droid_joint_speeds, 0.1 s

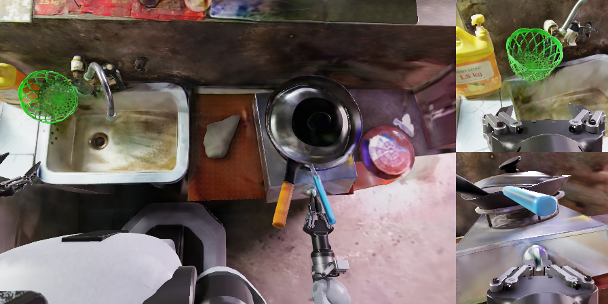R joints -134 49 49 90 67 40 -30, 186 -531 200, 96 -2 -27, -6 -99 -12, 12. L joints 122 -71 -72 -137 -26 29 29, 299 326 319, 79 -22 -57, -28 -96 -2, 90. Camera 151 -194 1113, 20 -6 -98, -2 -100 6

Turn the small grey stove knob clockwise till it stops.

[-0.05, 0.00, 0.03, 0.04, 0.03, -0.12, -0.01, 0.64, 0.00, 0.00, 0.00, 0.00, 0.00, 0.00, 0.00, 0.00]
